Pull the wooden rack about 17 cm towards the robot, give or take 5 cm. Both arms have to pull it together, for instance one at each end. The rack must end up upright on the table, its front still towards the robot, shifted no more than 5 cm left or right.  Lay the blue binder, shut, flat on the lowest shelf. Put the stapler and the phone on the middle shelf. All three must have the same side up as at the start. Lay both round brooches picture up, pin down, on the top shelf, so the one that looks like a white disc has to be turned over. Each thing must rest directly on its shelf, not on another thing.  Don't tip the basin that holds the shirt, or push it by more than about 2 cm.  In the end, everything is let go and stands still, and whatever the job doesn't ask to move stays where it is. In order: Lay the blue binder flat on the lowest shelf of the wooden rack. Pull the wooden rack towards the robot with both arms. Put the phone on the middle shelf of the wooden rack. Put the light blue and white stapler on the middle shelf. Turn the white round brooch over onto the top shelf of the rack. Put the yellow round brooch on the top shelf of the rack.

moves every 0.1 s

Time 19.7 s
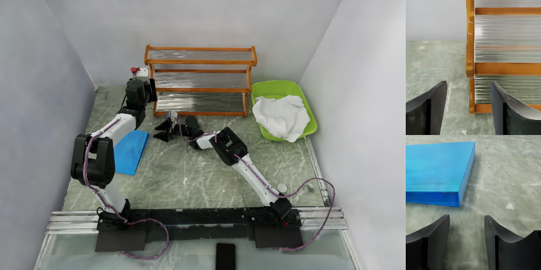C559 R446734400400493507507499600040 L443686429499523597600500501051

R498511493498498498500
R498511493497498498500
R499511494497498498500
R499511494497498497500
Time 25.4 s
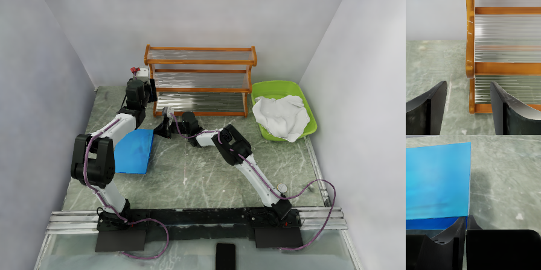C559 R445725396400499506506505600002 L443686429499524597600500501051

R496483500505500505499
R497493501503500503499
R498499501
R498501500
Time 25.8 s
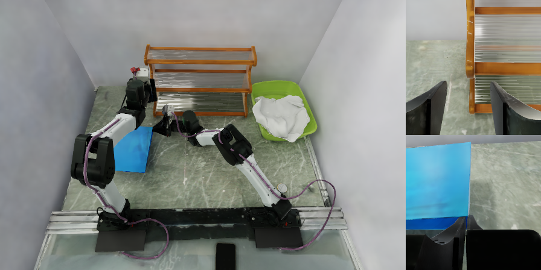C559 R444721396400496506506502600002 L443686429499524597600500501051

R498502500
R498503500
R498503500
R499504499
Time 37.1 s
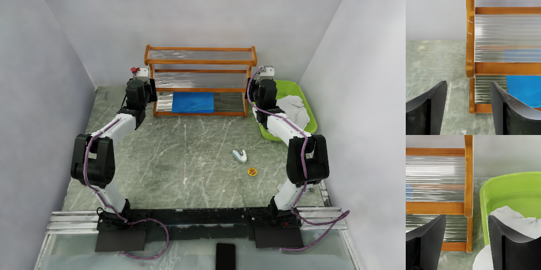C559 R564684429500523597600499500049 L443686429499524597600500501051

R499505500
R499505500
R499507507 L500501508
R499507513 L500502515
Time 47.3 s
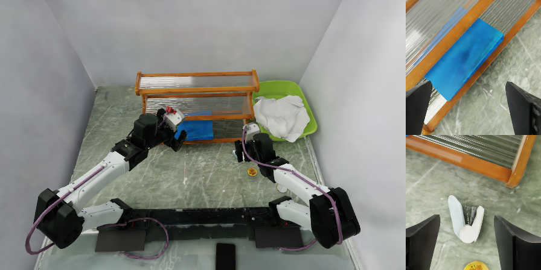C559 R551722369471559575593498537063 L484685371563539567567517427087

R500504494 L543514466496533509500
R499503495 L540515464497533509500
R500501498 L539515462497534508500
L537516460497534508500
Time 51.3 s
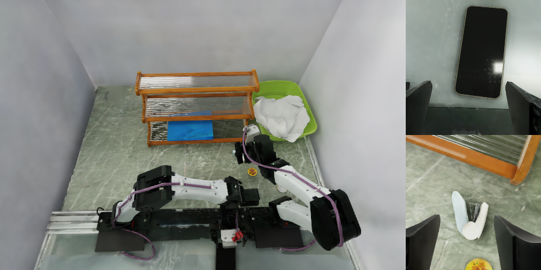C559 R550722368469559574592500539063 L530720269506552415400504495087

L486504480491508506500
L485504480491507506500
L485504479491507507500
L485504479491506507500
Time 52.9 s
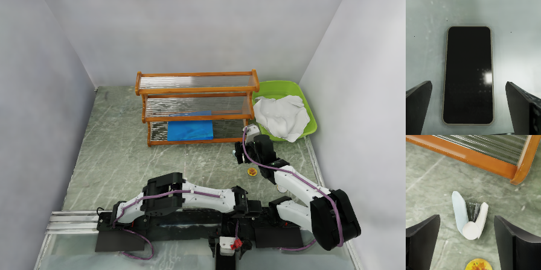C559 R550722368469559574592500539063 L526723260494544411400499507087

L498499500
hold
L500502502
L501502502
L501502502
L501502502
L501502501
L501502501
L501502501
L501502501
L501502501
L501501501
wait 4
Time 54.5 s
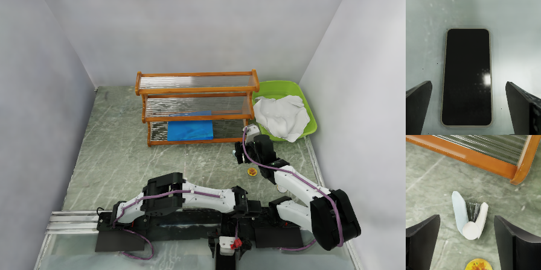C559 R550722368469559574592500539063 L526722260494544410400499507087

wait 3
R501512501 L500511500
R502524502500499499500 L501522499
R502532502 L502532498
R501532501 L499540497
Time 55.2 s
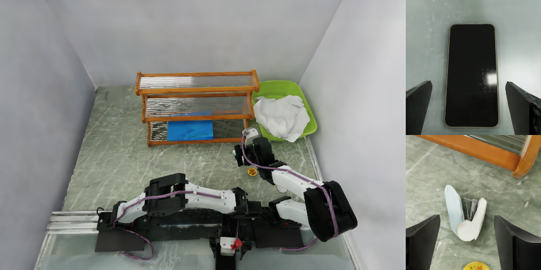C559 R552731367471562573592499538063 L527727260495544410400501506087

R498521504502498502500 L497538497
R496514506504498503500 L497532497
R495506506504499503500 L497526496
R495501504504498502500 L496523496
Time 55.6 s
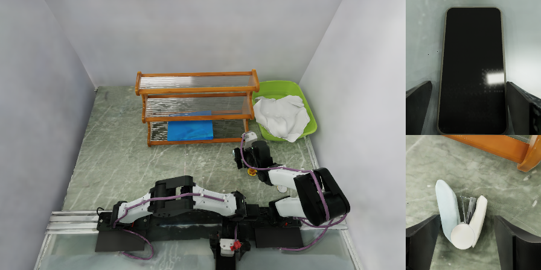C559 R552736368470561573592499538063 L528736260495544410400500506087

R495498502503498502500 L495517496
R497499500 L494515496
R497501498 L493515497
R497502497 L493515497
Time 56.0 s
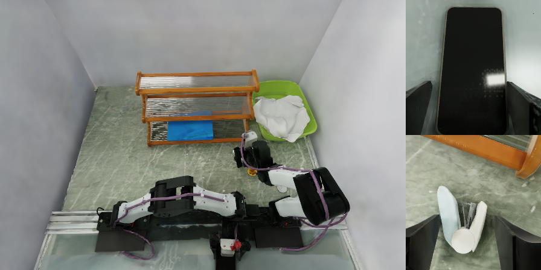C559 R552735369469559575592499539063 L528736260495543410400500505087

R498503497499499500495 L493515497501501502460
R498502498499499500495 L493515497501501502460
R499501499499500500495 L493514498502501502460
R500501500500500500495 L493514498503502502460
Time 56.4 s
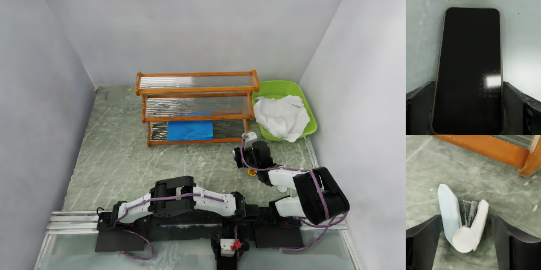C559 R551736369469559574592499539058 L528736260496542409400500505078

R500500500500500500495 L493515498503502502460
R500500500500500500495 L493515499503502502490
R500500500500500500495 L493514499503502502490
R500500500500500500495 L493514499503502502490
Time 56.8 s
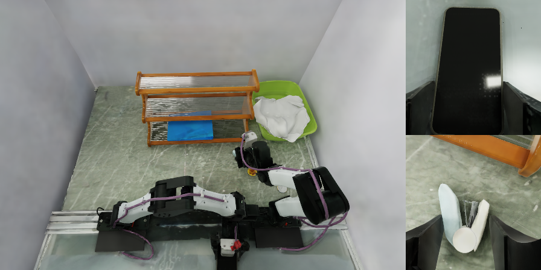C559 R551736369469559574592499539051 L528736260496542409400500505078

R500500500500500500495 L493514499503502502490
R500500500500500500495 L493514499503502502490
R501500500500500500495 L493514499503502502490
R501500500500501500495 L493514499503502502490
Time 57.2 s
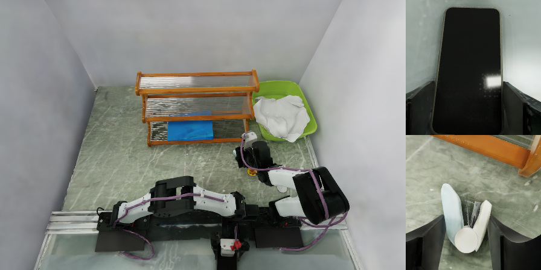C559 R551736369469559574592499539047 L528736260496542409400500505078

R500500500500500500495 L493514499503502502490
R500500500500500500495 L493514499503502502490
R501500500500501500495 L493514499503502502490
R500500500500500500495 L493514499503502502490
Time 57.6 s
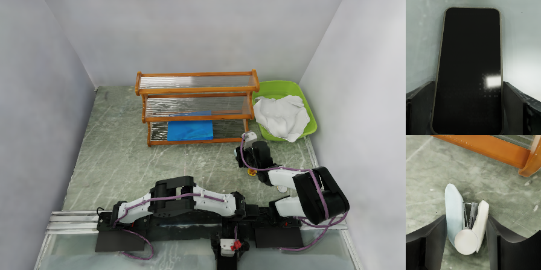C559 R551736369469559574592499539042 L528736260496542409400500505078

R500500500500500500495 L493514499503502502490
R501500500500501500495 L493514499503502502490
R500500500500500500495 L493514499503502502490
R500500500500500500495 L493514499503502502490
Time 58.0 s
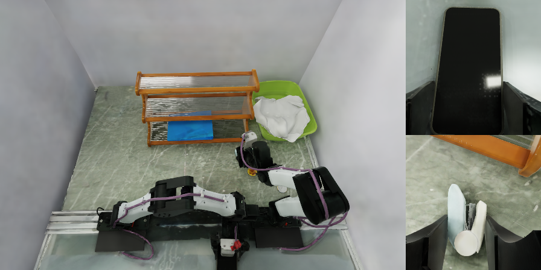C559 R551736369469559574592499539039 L528736260496542409400500505078

R501500500500500500495 L493514499503502502490
R500500500500500500495 L493514499503502502490
R500500500500500500508 L493514499503502502490
L493514499503502502490
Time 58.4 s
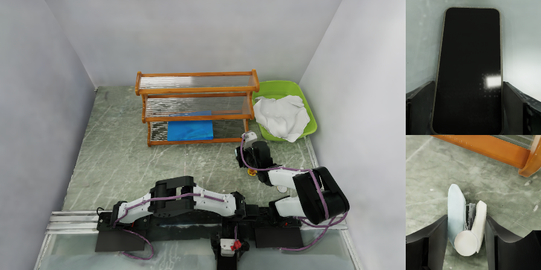C559 R551736369469559574592499539039 L528736260496542409400500505078

L493514499503502502490
L493514499503502502490
L493514499503502502490
L493514499503502502490
R500491500 L493504499503502502490
R500482500 L493495499503502502490
R500471500 L493482499503502502490
R499460502 L494471499503502501490
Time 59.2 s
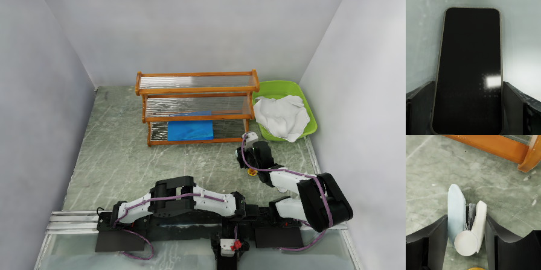C559 R552733367469560574592500540039 L528736260495542410400499505078

R498456506 L494461499503502501490
R498459504 L495452499
R500475501 L497453499
R500487499497500499500 L499455498
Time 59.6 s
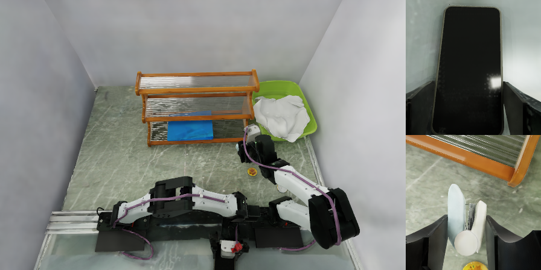C559 R551723369468558575592499540039 L526734260491547412400494507078

R501493499 L502458497497499496490
R499491502 L503460496496499495490
R498488505 L504461496496499495490
R498486507 L504461496496499495490
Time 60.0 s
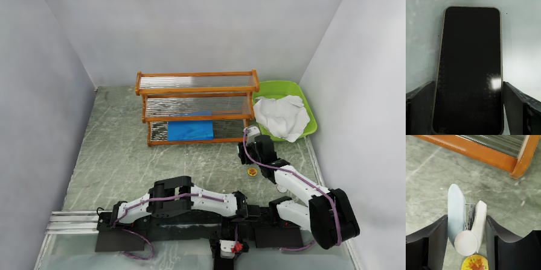C559 R552724367469562572592500540039 L525733260491547412400494507078

R498486507503500501500 L504463496496499495490
R499490505 L504470496496499495490
R499495501 L503481496496499497490
L501493496496499500490
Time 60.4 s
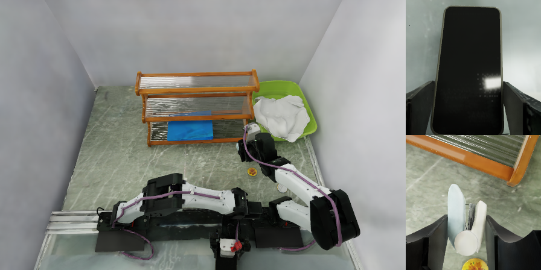C559 R551721369469560574592500540039 L526724260494547412400500507078

L501501497497500501490
L501503498
L501504499
L500506500
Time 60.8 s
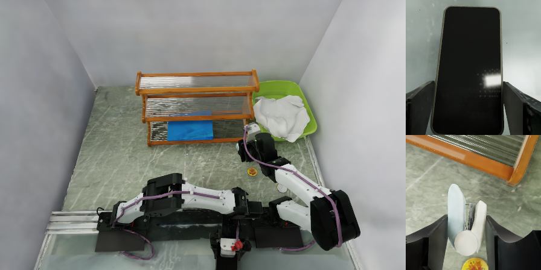C559 R551721369469560574592500540039 L527722259494545411400500506078

L500507500
L500507500
L500507500
L500506500
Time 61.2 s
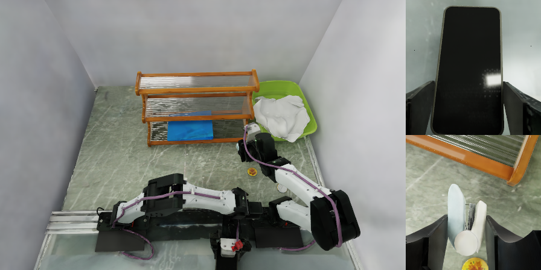C559 R551721369469560574592500540039 L526724259494544411400498506078

L500503500
hold
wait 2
L500499507502495499490
L500498513503491499490
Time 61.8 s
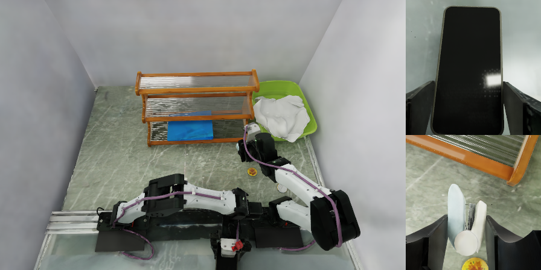C559 R551721369469560574592499540039 L527725259494544411400498506078

L499496523505483500490
L499489531506477499490
L503481539508473497490
L507479542510471495490
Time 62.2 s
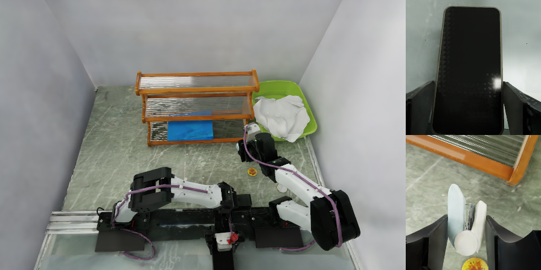C559 R551721369469560574592499540039 L523723266509546412401495488078

L507481542511470496490
L505484541511469497490
L505484542511468497490
L505481543510468496490
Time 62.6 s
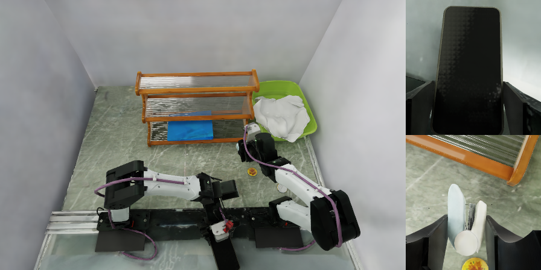C559 R551721369468560574592499540039 L521718275531551420407497463078

L506479545510467496490
L505478545510466495490
L504478546509466495490
L503478546509465495490
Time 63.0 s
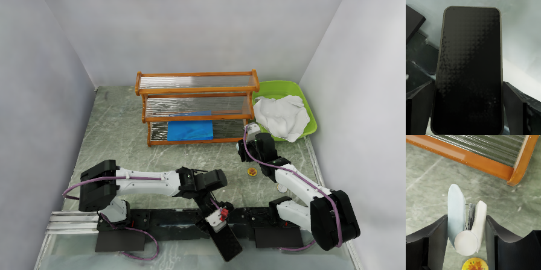C559 R551721369468560574592499540039 L519711284550555433420501440078

L503477548508465494490
L503476549509464493490
L501475550508464493490
L500474551508463492490
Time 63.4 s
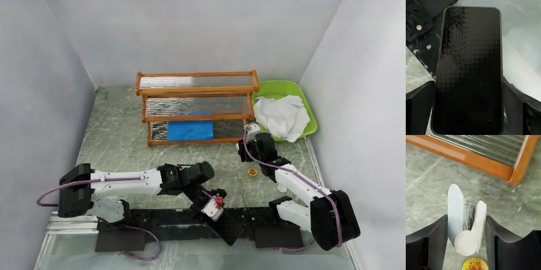C559 R551721369468560574592499540039 L517705293567556451438505422078

L499473553508463492490
L498473554508463492490
L496473555508462491490
L494473555507462491490
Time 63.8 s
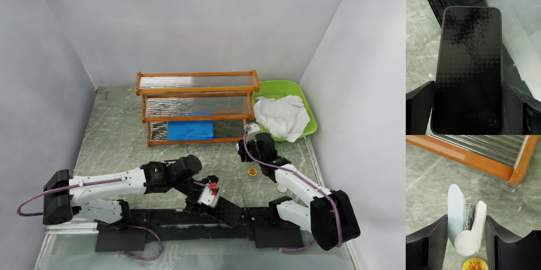C559 R551721369468560574592499540039 L513698303578556472461509408078

L490474555507461491490
L490472556507461490490
R497488506504502501500 L487472557507461490490
R495476511507503503500 L484474557506460491490
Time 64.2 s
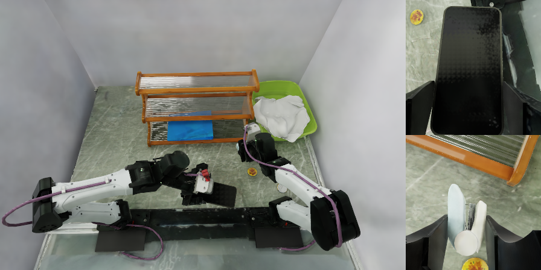C559 R551721369468559574592499540039 L509692313585553496487513402078

R493463517511505504500 L483477554506463492490
R490452521513505505500 L484479550506465492490
R488448522514506506500 L484479547506467492490
R489448521513507506500 L484479545506468491490
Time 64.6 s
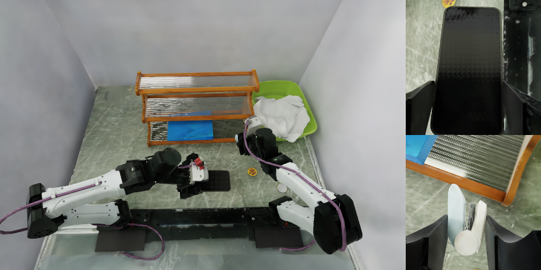C559 R548709374468549581593498538039 L504689321584552515510514401078

R490450520513508506500 L484478545507469491490
R491450519513508506500 L483476545507469490490
R495463514510507505500 L488479539507474491490
R495462513510508505500 L487478539507474490490
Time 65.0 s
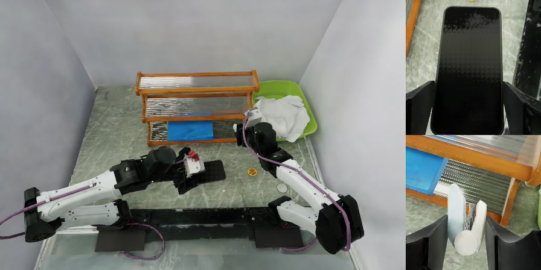C559 R545697379470538587594498534039 L500687326581551529525514404078

R494459513510508505500 L485477539507473490490
R490451515512508506500 L482474542508470489490
R493459513510507505500 L485475538508474489490
R493474524507506504500 L483474540508471489490
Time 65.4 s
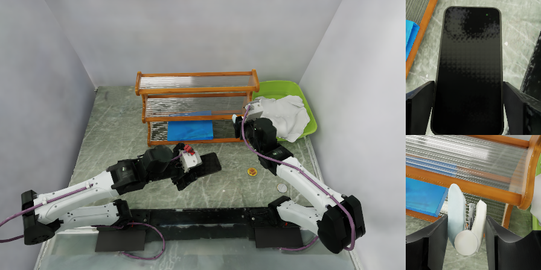C559 R543684382472527592595498530039 L497686331577550540539514409078

R492489534503506502500 L480473543508469488490
R491496534501505502500 L481474541509470489490
R491500538501504502500 L478472543509469488490
R492499540503504503500 L477471543510468488490
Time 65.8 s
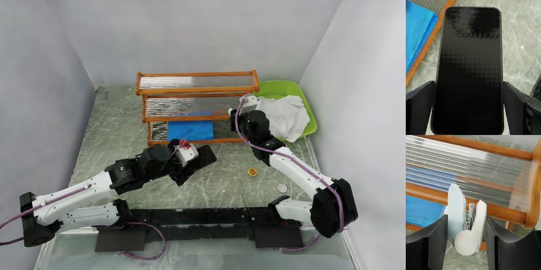C559 R539685391473528592596497529039 L493685337570549552553514416078

R493496540503503503500 L477471541509469488490
R491500544503503503500 L475471543510466487490
R490501544503502503500 L473471543510465486490
R490500538503501503500 L476470541511468487490
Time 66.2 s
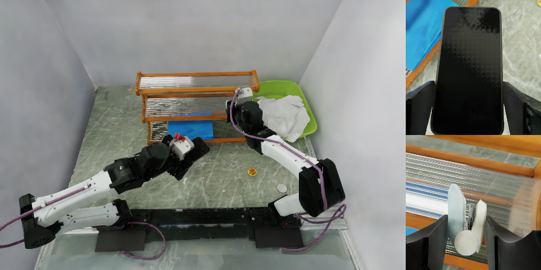C559 R536687403475528593596498526039 L488685343559548565567514428078

R492507530503501502500 L473471543511465486490
R495512521503501502500 L472472545512463485490
R497513517503501502500 L470474548512460484490
R498514514 L470476549513459484490
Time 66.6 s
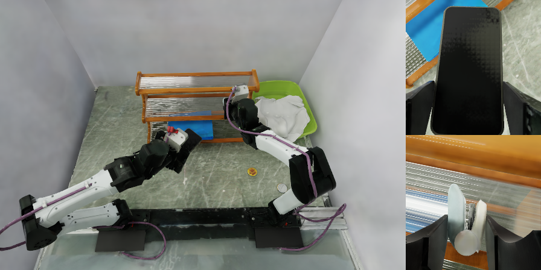C559 R534691408475526593596498526039 L482684350546545577582513444078

R500511510 L475477542512465486490
R500511507 L477478538513468486490
R501512506 L479479534513470486490
R501515505 L479479534513471486490
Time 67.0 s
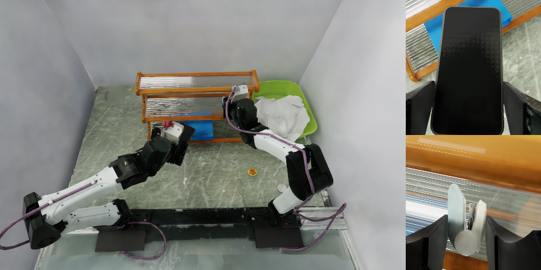C559 R534691410475523594596499526039 L479684356533543584591510459078

R502518504 L480481532513472487490
R502517503 L481482528513475489490
R503516502 L481482525513477489490
R503515501 L481482524513477490490
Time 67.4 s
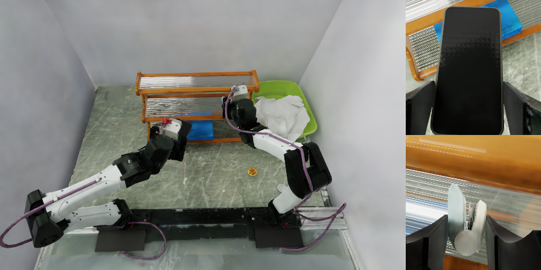C559 R533692411475523594596499526039 L477685359526541588595508468078

R503515501 L480483525512477490490
R503516500497501499500 L480484525512476490490
R504516500497501499500 L481483523512478491490
R503515500497501499500 L482481520512481491490
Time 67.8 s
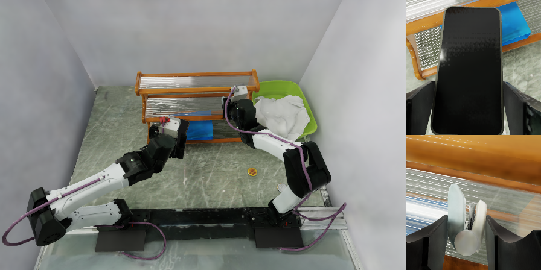C559 R534693412475523594597499526039 L476686361520540589597507475078

R503511499 L484480517512483491490
R502510499 L484480516512484492490
R502509498 L485480516512484492490
R502508498 L485480516512484492490
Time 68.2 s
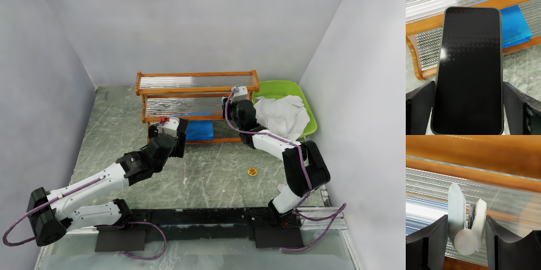C559 R534694412475523594597499526039 L476685362519539590597506478078

R502507498 L485481515512485493490
R501506498 L487482513511487494490
R501505499 L489483510509489495490
R500504499 L492484507507492496490
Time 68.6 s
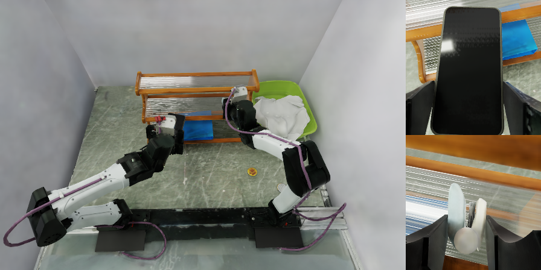C559 R534695412475524594597499526039 L474684365513533594599503486078

R500504499 L494487505506494497490
R500502499 L495491503504496499490
L497494501
L499498499
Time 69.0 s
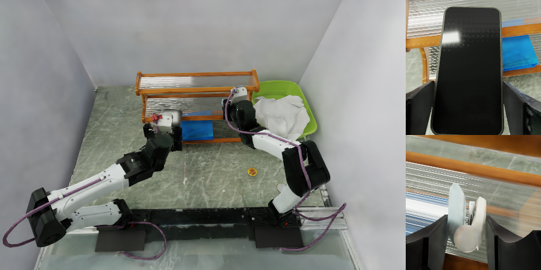C559 R534696411475526593597499526039 L472680366508528596600500491078

L500501499
R499497500 L501502499
R499497501 L501502499
R499497501 L501502499
R499497501 L501502499
R499497501 L501502499
R499497500 L501502499
R499497501 L501502499
R499498501
